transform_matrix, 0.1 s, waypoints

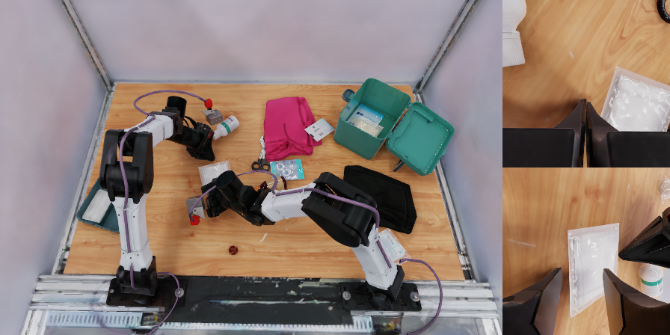R 306 145 30, 45 69 -56, 64 18 74, 41. L 425 166 18, 16 -69 -71, -79 -52 33, 0. Camera -170 18 979, 50 2 -87, 2 -100 -1
right matrix: -0.618 0.644 0.452 0.306 0.698 0.184 0.693 0.145 0.363 0.743 -0.563 0.030; gripper: 0.041
left matrix: 0.594 -0.789 0.158 0.425 -0.506 -0.519 -0.689 0.166 0.626 0.329 -0.707 0.018; gripper: 0.000

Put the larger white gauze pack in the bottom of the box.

right matrix: -0.602 0.658 0.452 0.304 0.713 0.189 0.675 0.136 0.359 0.729 -0.583 0.025; gripper: 0.040
left matrix: 0.605 -0.782 0.152 0.425 -0.509 -0.526 -0.682 0.168 0.613 0.335 -0.716 0.015
